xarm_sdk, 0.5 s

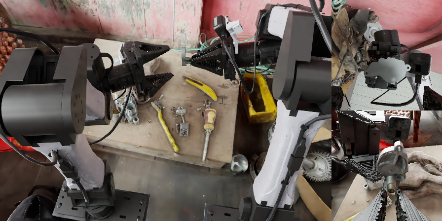R 338 -1 161, -10 97 -23, 98 6 -19, 12. L 313 69 170, 52 -85 -2, 26 13 96, 75. Camera -117 1 701, 49 8 -87, 15 -99 0
right.set_servo_cartesian([338.2, -0.7, 161.4, -139.6, -72.7, 54.5])
right.set_gripper_position(111)
left.set_servo_cartesian([312.8, 68.8, 170.4, 91.3, 16.8, 32.0])
left.set_gripper_position(680)

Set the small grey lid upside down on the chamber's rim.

right.set_gripper_position(70)
left.set_servo_cartesian([327.7, 51.9, 172.0, 91.4, 16.4, 32.0])
left.set_gripper_position(682)
